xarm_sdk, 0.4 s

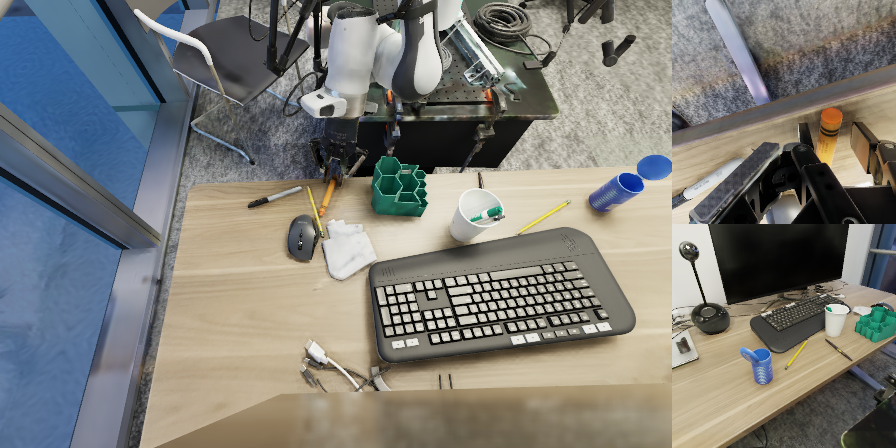R 523 -270 17, 40 -11 -91, 28 96 0, 36. Camera 958 -261 651, -44 0 -90, -2 100 1
arm.set_servo_cartesian([523.2, -270.3, 17.0, 179.7, 24.3, 163.9])
arm.set_gripper_position(344)

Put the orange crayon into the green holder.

arm.set_servo_cartesian([527.4, -273.3, 15.9, 179.9, 24.6, 163.5])
arm.set_gripper_position(230)
